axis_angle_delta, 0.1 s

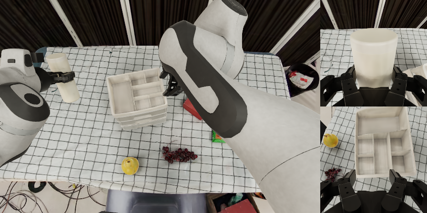R 586 5 290, -11 41 -90, 97 25 0, 62. L 590 370 301, 63 -7 -77, 0 -100 9, 58. Camera 281 -10 861, 36 4 -93, 9 -100 -1

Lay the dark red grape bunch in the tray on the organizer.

right position: -4.6 -2.3 -0.1; rotation: -0.89 -0.10 -0.45 4.6; gripper: 6.2
left position: 0.4 0.0 -2.6; rotation: 0.15 -0.85 -0.51 5.9; gripper: 1.8
